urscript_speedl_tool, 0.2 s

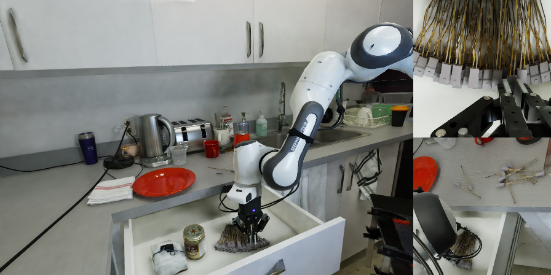R 122 522 580, 2 99 -12, 99 0 11, 11. Camera 383, -2 24 97, 100 7 0

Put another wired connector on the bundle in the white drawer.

speedl(in_tool([0.002, 0.000, 0.000, 0.00, 0.00, 0.00]), a=5)
rq_move(255)
